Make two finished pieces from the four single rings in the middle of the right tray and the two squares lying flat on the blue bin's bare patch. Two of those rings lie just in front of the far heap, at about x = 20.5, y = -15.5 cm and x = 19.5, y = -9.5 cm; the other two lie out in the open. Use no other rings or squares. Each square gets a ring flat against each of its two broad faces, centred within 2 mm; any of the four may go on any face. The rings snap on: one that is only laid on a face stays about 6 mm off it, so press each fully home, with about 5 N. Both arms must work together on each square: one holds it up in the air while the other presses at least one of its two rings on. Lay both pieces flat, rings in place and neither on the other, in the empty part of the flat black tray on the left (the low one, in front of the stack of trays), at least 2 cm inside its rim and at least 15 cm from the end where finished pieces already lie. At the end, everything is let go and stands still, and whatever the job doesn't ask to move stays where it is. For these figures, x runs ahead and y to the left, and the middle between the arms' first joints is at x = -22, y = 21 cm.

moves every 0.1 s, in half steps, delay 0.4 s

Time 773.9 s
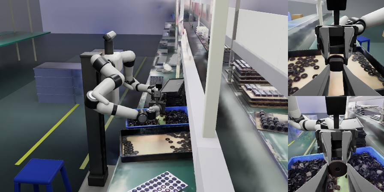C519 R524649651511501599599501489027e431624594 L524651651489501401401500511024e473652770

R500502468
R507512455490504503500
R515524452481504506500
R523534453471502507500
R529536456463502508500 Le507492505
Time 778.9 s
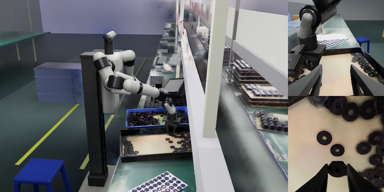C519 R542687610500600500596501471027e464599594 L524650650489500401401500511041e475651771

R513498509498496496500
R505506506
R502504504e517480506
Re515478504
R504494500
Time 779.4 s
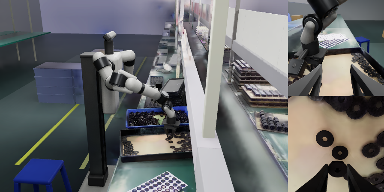C519 R541691610499600500596501471027e467596595 L524650650489500401401500511041e475651771

R509490507
R505494508
R503498508
R502498504
hold
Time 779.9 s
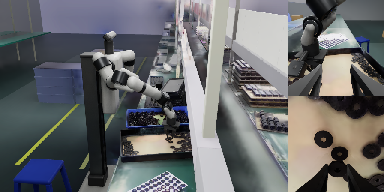C519 R541692609498600500595501470027e469594596 L524650650489500401401500511041e475651771

hold
hold
hold
R502500502
R504500502
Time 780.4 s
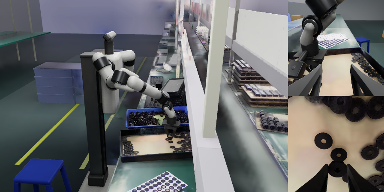C519 R541692610499600500596501471027e470593596 L524650650489500401401500511041e475651771

R504504502
R502508500e526472513
R502506498e523472511
R501498494
R506496501
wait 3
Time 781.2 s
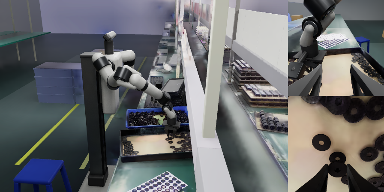C519 R542693610500600500596500471027e473590598 L524650650489500401401500511041e475651771

hold
R498484496
R495468494
R498458496
R499458494e494460501
R498482496e503470506
R502500500
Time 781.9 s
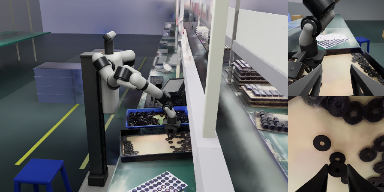C519 R542690611499600500596501472027e473588598 L524650650489500401401500511041e475651771

R505510506
R498514502
R500508502
R504500502e507490505
R504498502e507490505
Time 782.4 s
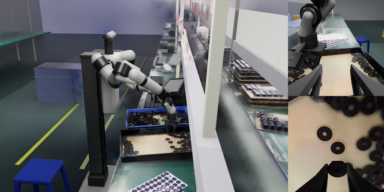C519 R541686610499600499596501471027e472584598 L524650650489500401401500511041e475651771

hold
R504498498
hold
R506504495
R508508495
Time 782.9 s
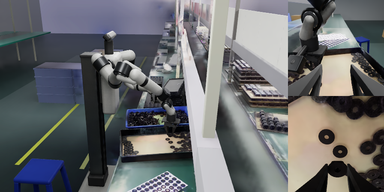C519 R541687610498600500596502472027e473584598 L524650650489500401401500511041e475651771

R506508495
R498514502
R500514502e517492510
R502512502e519488512
R498512498
R504504500
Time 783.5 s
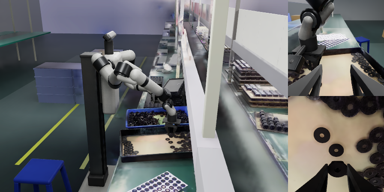C519 R542688609499600499596501471027e474584599 L524650650489500401401500511041e475651771

hold
hold
hold
hold
hold
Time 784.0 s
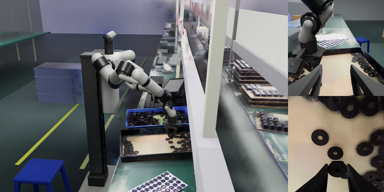C519 R543690609500600499596500472027e476583600 L524650650489500401401500511041e475651771

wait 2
R496500500
R494500501
R494504501
R494510503
R496512502e513494509
R496512500e515490510
R498504496
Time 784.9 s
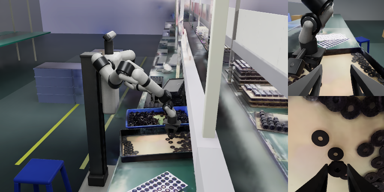C519 R543691609500600500596500472027e476583600 L524650650489500401401500511041e475651771

hold
hold
hold
hold
R502498500500500500509
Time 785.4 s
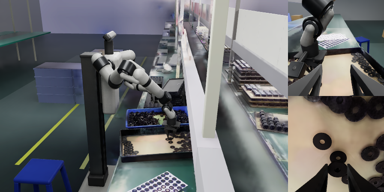C519 R541693610499600500596501472027e478583602 L524650650489500401401500511041e475651771

hold
R502502500
hold
R502502500e511490511
R500504502e513488513
R500504498
R504500500
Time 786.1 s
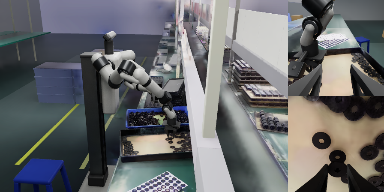C519 R542693609499600500596500472027e478582602 L524650650489500401401500511041e475651771

R504512498
R502524498
R498530500
R494528505
R498516504e511504509
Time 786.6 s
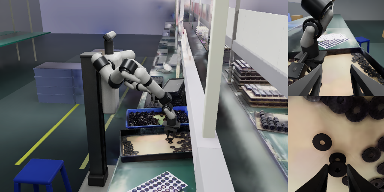C519 R542694610499600500596501472027e480582603 L524650650489500401401500511041e475651771

R498510504e509500507
R496478502
R496446502
R500454502
R508476499
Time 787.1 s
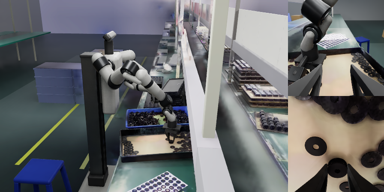C519 R543697609500600499596500471027e482583604 L524650650489500401401500511041e475651771

hold
R490508501
R492506501
R492504501
R494504501
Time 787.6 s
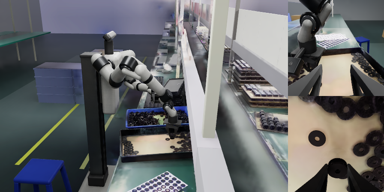C519 R544690609501600499596498472027e480578604 L524650650489500401401500511041e475651771

R496502500
hold
hold
hold
R495492507506500497505
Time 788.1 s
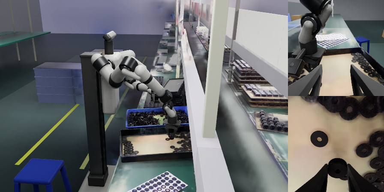C519 R543691609500600500596500472027e480578604 L524650650489500401401500511041e475651771

R489486513512500497500
R481470526525502493500
R480452536533502488500
R478446539537502486500
R481444542537502486500
R483442542537502486500
R485440544538502484500
